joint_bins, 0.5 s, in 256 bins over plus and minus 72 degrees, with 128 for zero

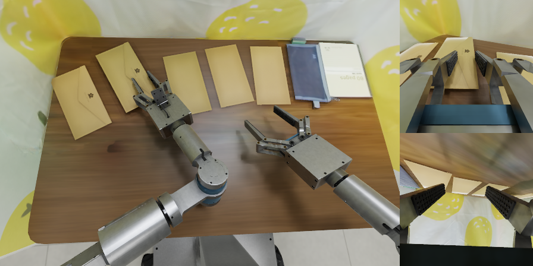R joints 78 -101 -96 -106 16 43 147, 447 -89 64, 77 35 -54, -41 91 0, 84. L joints 63 102 -21 -52 47 87 -102, 582 230 32, 80 47 -38, 49 -87 -6, 40. Camera 283 108 529, 25 -7 -96, -6 -100 6

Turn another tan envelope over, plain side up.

128 128 128 128 128 128 128 233 128 124 133 124 129 132 130 96
